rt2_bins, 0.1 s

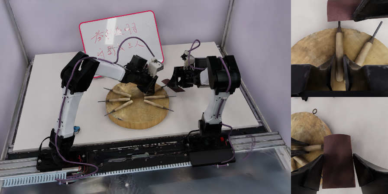R 338 -224 78, 72 54 -44, 41 -84 -36, 66. L 317 -111 64, 34 -68 -65, -89 -46 1, 15. Camera -739 62 1041, 72 -10 -69, -13 -99 0

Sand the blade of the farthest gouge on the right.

0 128 128 128 128 129 128 116 128 128 128 128 128 128 255
